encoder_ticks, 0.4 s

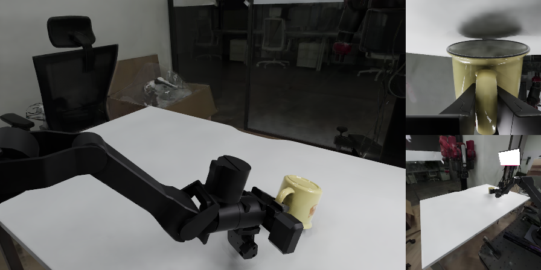R joints -33 155 103 33 -6 178, 581 -364 68, 84 -44 -32, 46 89 0, 11. Camera 98 -471 451, 77 48 -42, 52 -85 -2
1667,3806,3220,2423,1985,4073,11

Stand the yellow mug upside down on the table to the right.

1666,3775,3188,2330,1986,4064,10
